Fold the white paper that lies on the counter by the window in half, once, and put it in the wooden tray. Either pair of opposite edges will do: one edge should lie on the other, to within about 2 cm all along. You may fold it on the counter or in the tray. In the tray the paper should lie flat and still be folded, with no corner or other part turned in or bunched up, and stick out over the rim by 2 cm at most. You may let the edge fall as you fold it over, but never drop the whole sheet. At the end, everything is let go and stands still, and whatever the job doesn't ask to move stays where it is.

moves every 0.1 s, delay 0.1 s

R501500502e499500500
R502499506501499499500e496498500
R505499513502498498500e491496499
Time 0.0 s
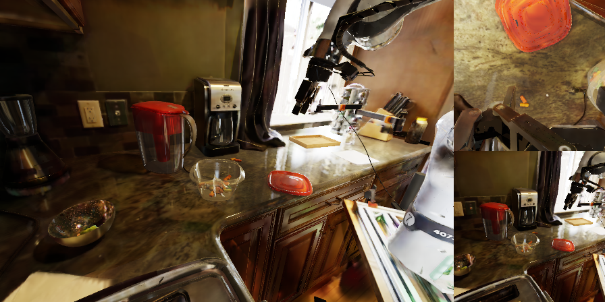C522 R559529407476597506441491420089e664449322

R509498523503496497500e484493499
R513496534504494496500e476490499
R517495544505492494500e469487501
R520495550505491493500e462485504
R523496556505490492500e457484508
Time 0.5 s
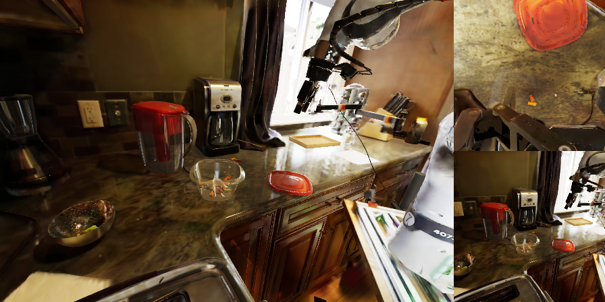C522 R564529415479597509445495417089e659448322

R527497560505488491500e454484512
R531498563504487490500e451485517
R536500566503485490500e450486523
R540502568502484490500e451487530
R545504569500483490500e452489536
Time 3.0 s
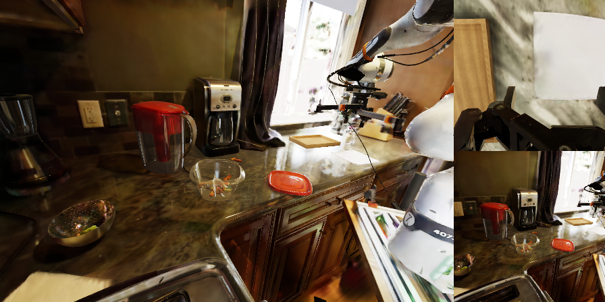C522 R669555489503600500529499404089e639452378

R497496504500498503500
R497497503
R498497502
R498497502
R499498502
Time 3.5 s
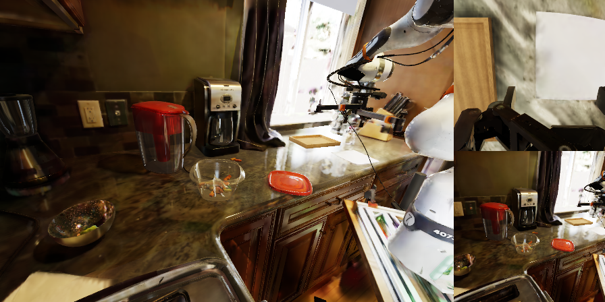C522 R669555490502600500531499405089e639452379

hold
hold
hold
hold
hold
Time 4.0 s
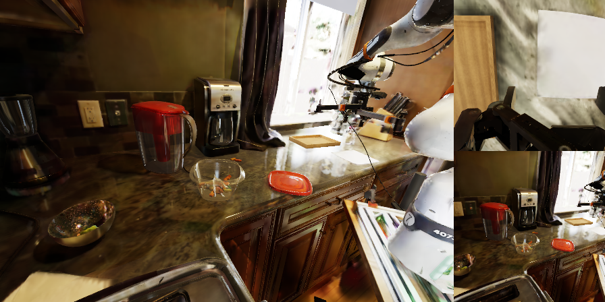C522 R669555490500600500532500405089e640453380

hold
hold
R500514500500500500460
R499529500500500500460
R499543500500500499460
R499539501501500499461
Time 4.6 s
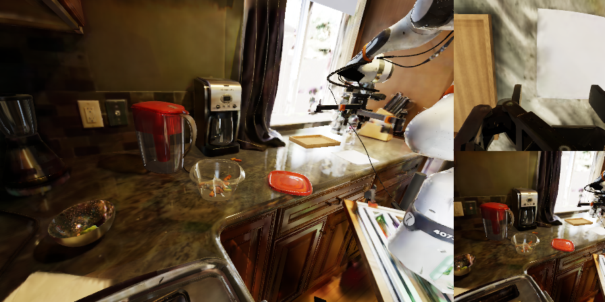C522 R668558490499600499532499405072e640454381

R499542501501500499470
R499542501502500499479
R498544501502500499488
R498536501
R498533501
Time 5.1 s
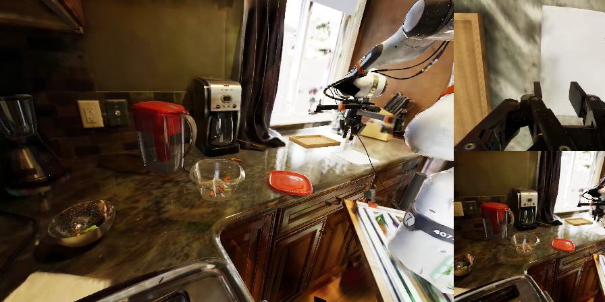C522 R668574490499600497532498405037e642458387

R498528501
R498524501503500498500
R498521500503500498500
R498518499
R498515499
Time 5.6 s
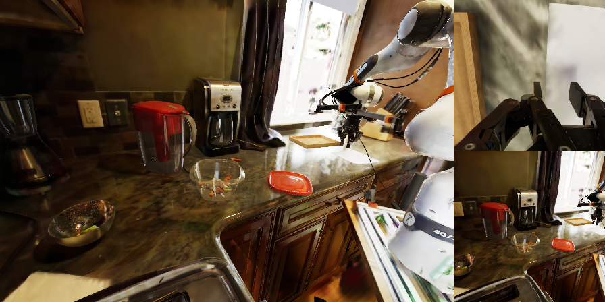C522 R668584491499600498532498405037e643461391

R498513499
R498512499
R498511499
R498511499
R498509499
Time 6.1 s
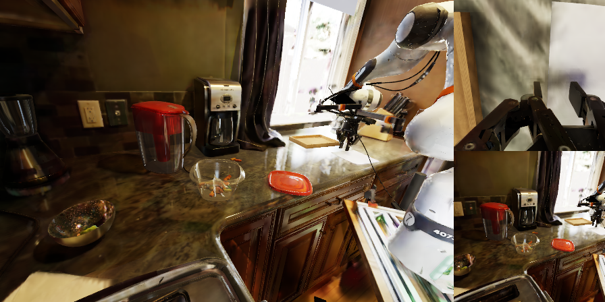C522 R668588491499600498532499405037e643463392

R498506499
R498504499
R498502499
R498502499
R498501498
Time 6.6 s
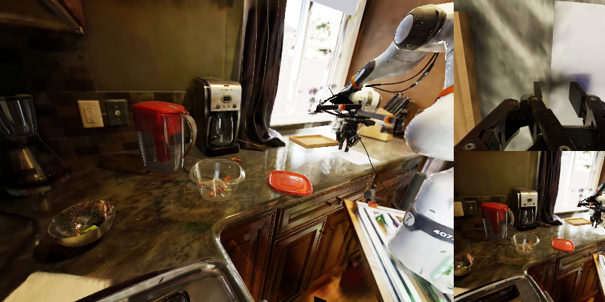C522 R668590491499600499532499405037e643464393

R499500497
R501498497
R502497497
R503497497
R502497497
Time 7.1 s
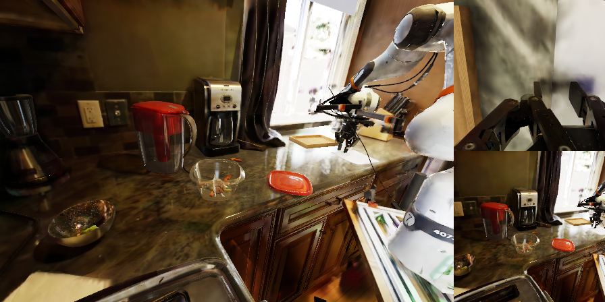C522 R667591491500600500532500405037e643463393

R501497498
R500498499
hold
hold
hold
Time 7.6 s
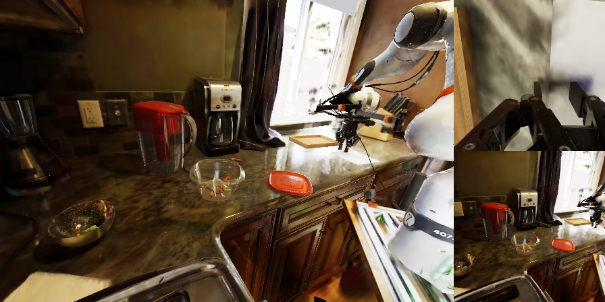C522 R667590491500600500532500405037e643463392

hold
hold
R501500500499500500463
R501500500499500500463
R500500500499500500466
R500500501499500501475
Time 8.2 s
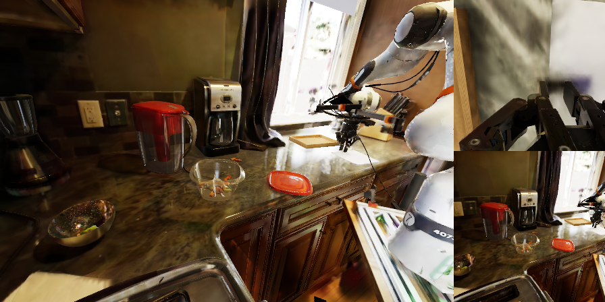C522 R667590491501600500532500405020e643463392

R500500501499500501484
R500500501499500501492
R500500501500500501492
R500500502500500500492
hold
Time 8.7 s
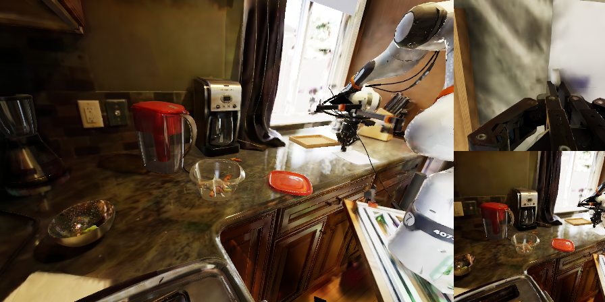C522 R667590491501600500532499405008e643463392

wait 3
R496489505501500501492
R491476510502500501492
R485463517504500502492
R478453521505500502492
R470449525506501503492
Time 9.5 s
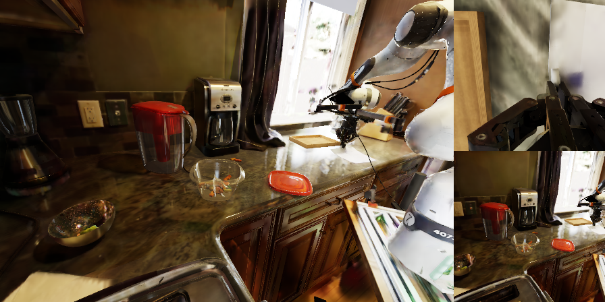C522 R666584494501600502532501405008e642462391

R465450527506501504492
R460453532505501504492
R458457536505501504492
R462466538506501504492
R466473539506501504492
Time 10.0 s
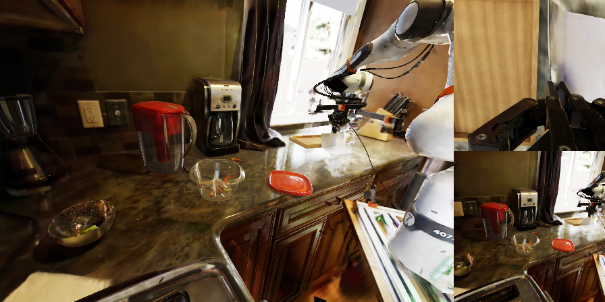C522 R654565506499600509532509406008e638460389

R471480539506501504492
R477487544506501505492
R480492548506500505492
R484496548506500505492
R487499540505501504492
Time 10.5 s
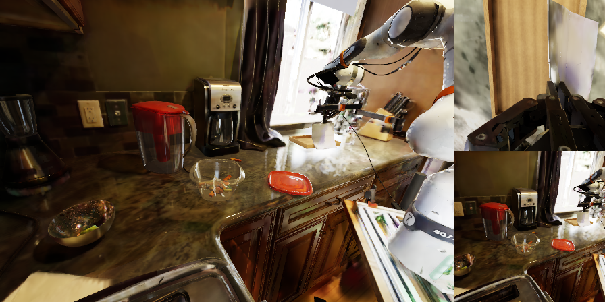C522 R645556520497599517532517407008e637462393

R488502535504501504492
R488504531503501504492
R488504528503500504492
R489504525502500504492
R490504522502500504492
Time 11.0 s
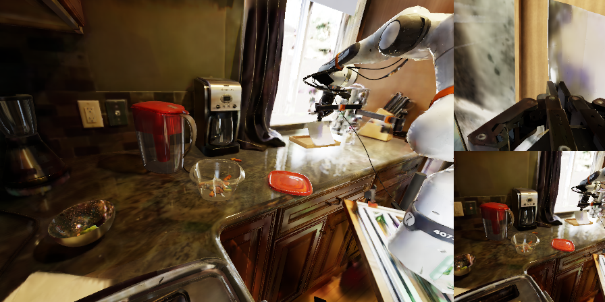C522 R643556530495598521532522408008e637469399

R490504519502501503492
R491504517502501503492
R491504516502501503492
R491503515502500503492
R492503514501500503492
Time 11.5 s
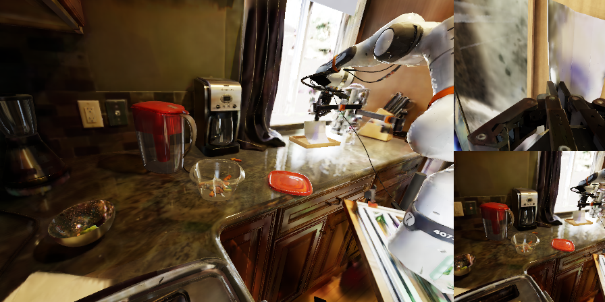C522 R641556535494597523531524408008e637472402

R493503511501500503492
R494503508
R495503506
R495503505
R495503504
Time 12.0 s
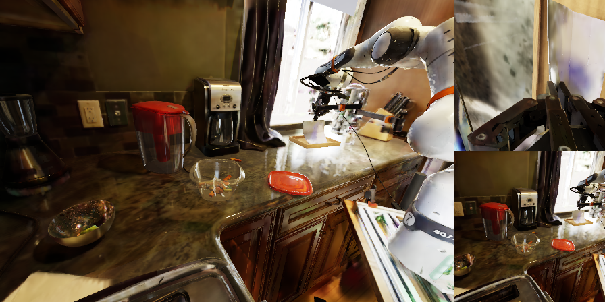C522 R641556537494597524532524408008e637474403

R495503504
R495502503
R497502503
R499501502
hold
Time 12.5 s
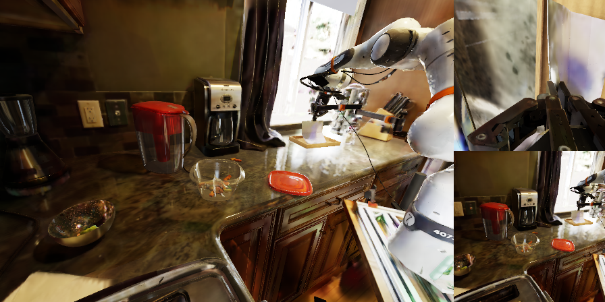C522 R639557538492597524531525408008e637475404

hold
hold
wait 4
R500512497
R501525495
R505533485
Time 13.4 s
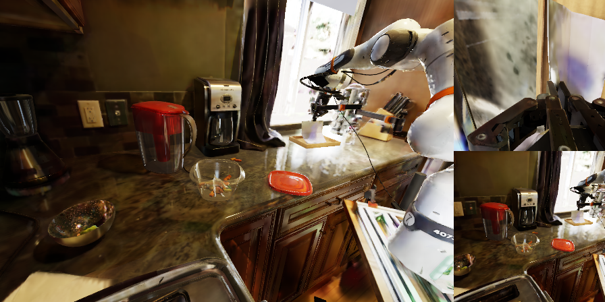C522 R639558538492597524530525408008e637476404

R508537477
R511533467
R513526458
R509512463
R508516460
